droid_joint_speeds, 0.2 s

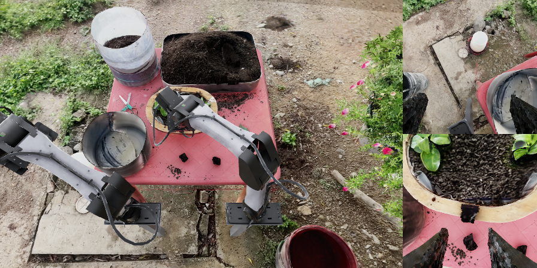R joints 47 100 90 -58 12 40, 300 45 173, 39 12 -91, 10 -99 -9, 47. L joints 61 73 95 -82 0 -1, 128 466 312, 24 44 -87, 88 -48 0, 94. Camera -164 -36 962, 47 1 -88, 0 -100 -1

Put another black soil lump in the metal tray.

[-0.03, 0.21, 0.08, -0.05, 0.00, -0.01, 0.50, 0.00, 0.00, 0.00, 0.00, 0.00, 0.00, 0.00]
